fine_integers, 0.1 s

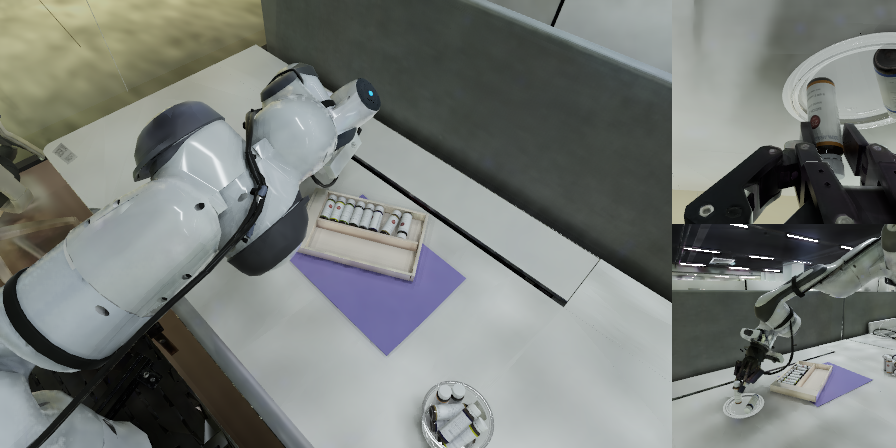R 663 341 56, -18 62 -76, -96 -27 1, 23. Camera 171 -336 833, 43 43 -79, 71 -71 0
66320,34112,5633,-20768,15872,7759,2252

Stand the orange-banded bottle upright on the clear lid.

66246,34059,5251,-20863,15917,7561,4135
